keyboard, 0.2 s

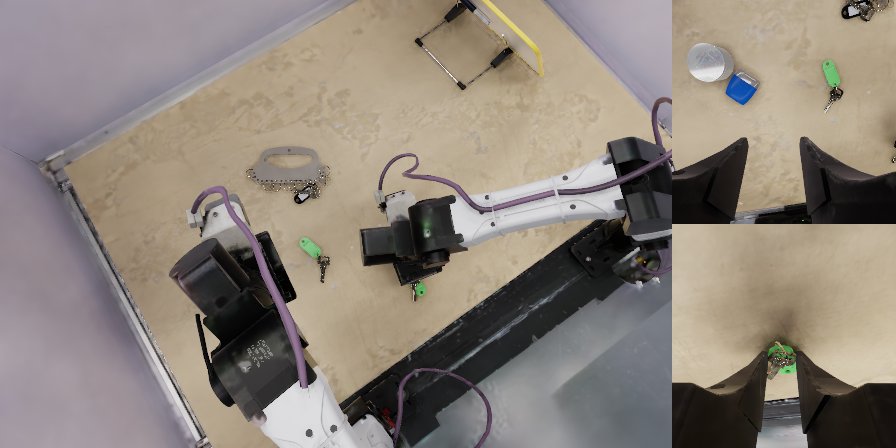R 147 794 101, 2 100 3, 94 -3 34, 25. L -117 613 67, -22 83 51, 91 -1 41, 46. Camera 809, 0 97 24, 100 0 0

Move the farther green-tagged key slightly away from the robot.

R> d3 r23 w8 q1 x25 L> x1
